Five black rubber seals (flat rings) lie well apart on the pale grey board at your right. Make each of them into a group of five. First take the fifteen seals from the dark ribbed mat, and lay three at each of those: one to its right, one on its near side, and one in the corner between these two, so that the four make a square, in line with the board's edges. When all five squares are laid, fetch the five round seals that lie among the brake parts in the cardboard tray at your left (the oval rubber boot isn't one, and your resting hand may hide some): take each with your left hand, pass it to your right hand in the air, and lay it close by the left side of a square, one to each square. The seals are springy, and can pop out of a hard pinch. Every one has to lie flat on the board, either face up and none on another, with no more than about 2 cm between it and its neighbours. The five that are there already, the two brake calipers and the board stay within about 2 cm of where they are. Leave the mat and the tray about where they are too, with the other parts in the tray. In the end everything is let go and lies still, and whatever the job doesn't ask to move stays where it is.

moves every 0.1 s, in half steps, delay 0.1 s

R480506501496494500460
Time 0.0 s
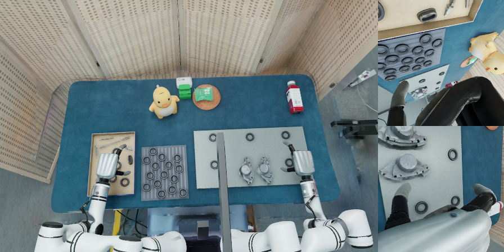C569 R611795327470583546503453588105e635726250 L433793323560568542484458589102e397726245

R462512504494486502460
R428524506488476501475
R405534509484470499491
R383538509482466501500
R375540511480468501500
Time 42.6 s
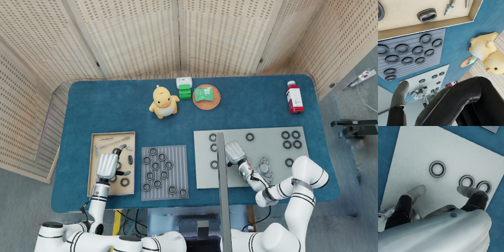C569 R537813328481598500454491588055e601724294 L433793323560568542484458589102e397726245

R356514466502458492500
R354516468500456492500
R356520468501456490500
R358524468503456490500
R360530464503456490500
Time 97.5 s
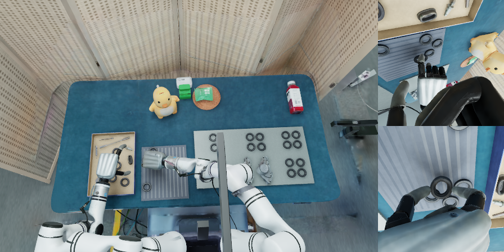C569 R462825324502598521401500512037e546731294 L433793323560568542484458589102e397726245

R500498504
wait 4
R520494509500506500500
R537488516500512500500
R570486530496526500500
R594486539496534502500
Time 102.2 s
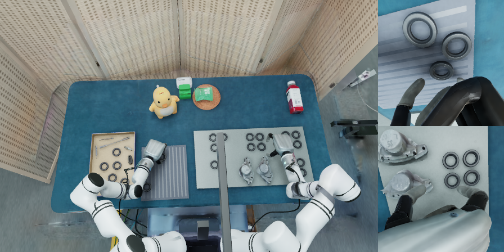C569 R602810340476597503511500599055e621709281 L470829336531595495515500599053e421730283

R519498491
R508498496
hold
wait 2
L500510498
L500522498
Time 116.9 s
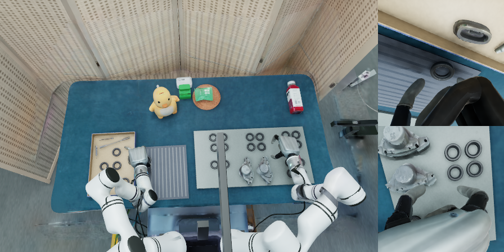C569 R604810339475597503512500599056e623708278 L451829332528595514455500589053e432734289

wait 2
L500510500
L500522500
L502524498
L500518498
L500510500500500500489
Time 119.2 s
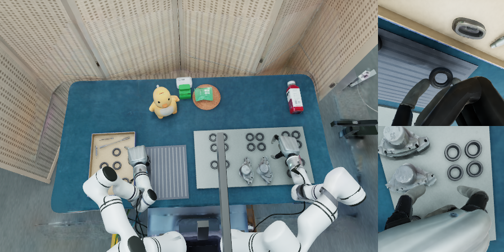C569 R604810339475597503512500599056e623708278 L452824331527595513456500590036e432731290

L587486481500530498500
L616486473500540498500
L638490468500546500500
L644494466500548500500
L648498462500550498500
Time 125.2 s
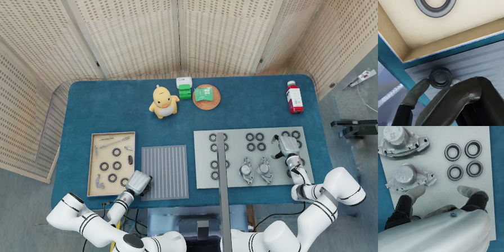C569 R604810339475597503512500599057e623708278 L453828298530595490529500596036e406729267

L498486502
hold
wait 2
L520492509500504500500
L541486516
L580484533500508500500
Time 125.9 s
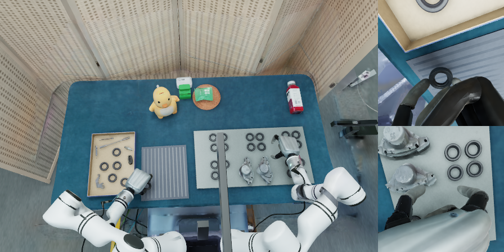C569 R604810339475597503512500599057e623708278 L456823300529595491531500595036e408725271

L608488538500512498500
L636488540500516496500
L642492536498516498500
L649492530498518496500
L647496526498518498500
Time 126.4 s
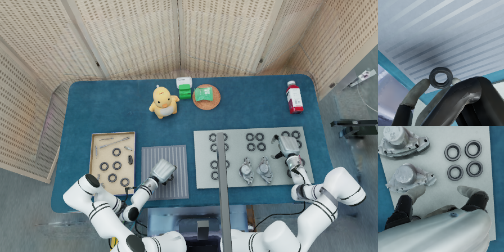C569 R604810339475597503512500599057e623708278 L487821310527595487544499590036e423727284

L647500520498516498500
L649500516498516498500
L648506508498518498500
L648506502498518498500
L643514494498518500500
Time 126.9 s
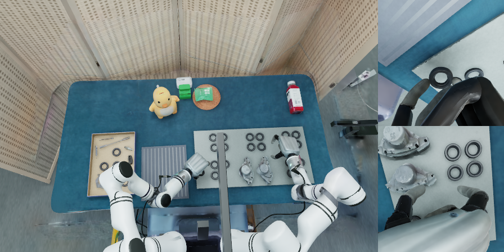C569 R604810339475597503512500599057e623708278 L524822315525595483557500582036e449731294

L639518490500518500500
L613530486500514500500
L589536485498510498500
L547538491
L518536495
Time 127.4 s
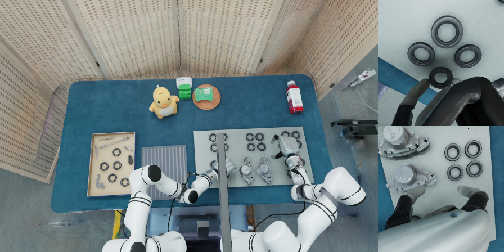C569 R604810339475597503512500599057e623708278 L549828313524595480565500576036e468736294

L502524498500500500528
L500512496500500502528
L500504500500500500513
hold
hold
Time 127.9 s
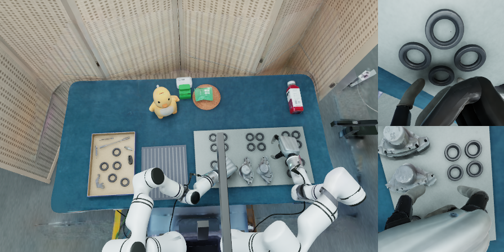C569 R604810339475597503512500599057e623708278 L550832313524595480565500576053e470740292

hold
hold
L502490498
L500476498
L476462505500494498500
L447460511500486498500
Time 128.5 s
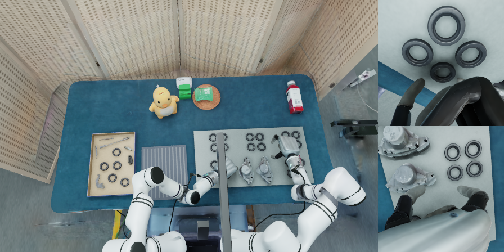C569 R604810339475597503512500599057e623708278 L549828312524595479565500576053e466738293

L403466517500474496500
L373470517500466494500
L355478518500462494500
L353482516502462494500
L351486516500462496500
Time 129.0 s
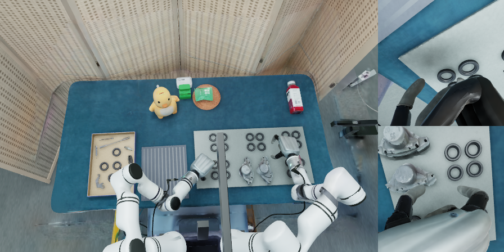C569 R604810339475597503512500599057e623708278 L518822315534593487540498591053e446736293

L353488516500462494500
L351490518502462494500
L349494515500462496500
L351494516500462496500
L351496516500462494500
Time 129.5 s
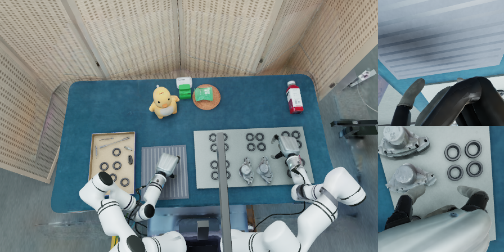C569 R604810339475597503512500599057e623708278 L480820319542591500507497600053e423734283

L349500513500462494500
L347502515500462496500
L349506515500464498500
L349508515500464498500
L353512514500464496500
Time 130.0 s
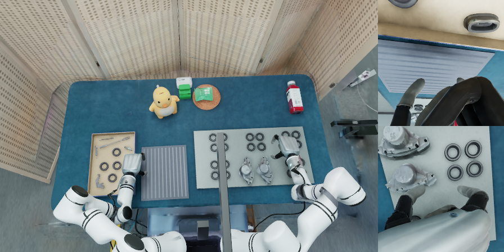C569 R604810339475597503512500599057e623708278 L446821322545588513475498597053e409729272

L357516514500464496500
L381522511500470498500
L401524508500476500500
L442526505500486498500
L468528502500492498500
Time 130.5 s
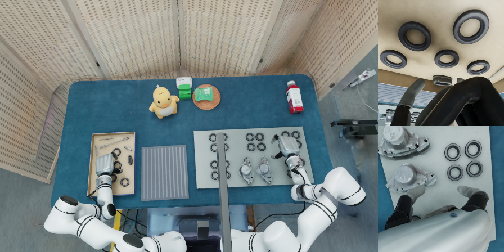C569 R604810339475597503512500599057e623708278 L414827325543587526449499586053e404727264

L492518502
L498506502
hold
hold
hold
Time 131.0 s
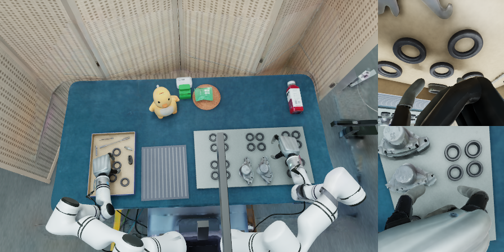C569 R604810339475597503512500599057e623708278 L413829325543586526448500586053e404730263

hold
L502510500
L500520500
L502522498
L500518498
L500510498498500500488
L500506498498500502488
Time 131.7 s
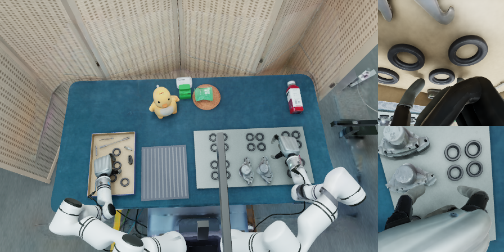C569 R604810339475597503512500599057e623708278 L414833325543586526448500586053e405733263

L500504500500500502489
L500502500500500500492
L498502500500500500493
L498502500500500500495
L498494500
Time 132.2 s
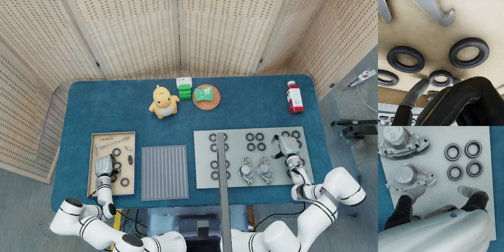C569 R604810339475597503512500599057e623708278 L414834325543587526448500586037e405733263

L500486498
L498442500
L498404502
L494430508
L496476504
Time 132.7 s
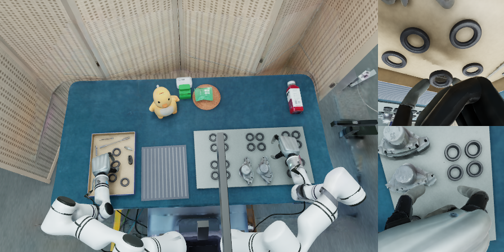C569 R604810339475597503512500599057e623708278 L414821325543586526448500586036e403724263

hold
hold
hold
R480494497504494508509 L512484499501498490500
R462488494505488514509 L528468498501496478500
R433480486507478522506 L558458493505492454500
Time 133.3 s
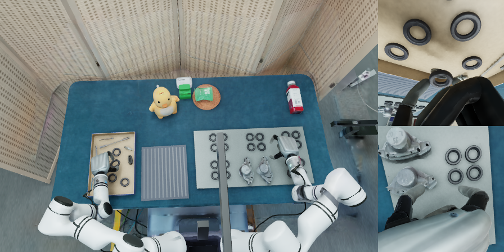C569 R600809338469595503508499600061e624709277 L417818325550583527447504585036e401720261

R409472481510472531500 L585454491506488434500
R391468476512464535500 L601460486502486426500
R381466473514462539500 L611460488502484422500
R377466473514460539500 L619464487501482418500
R375466473514460539500 L625466485501482418500
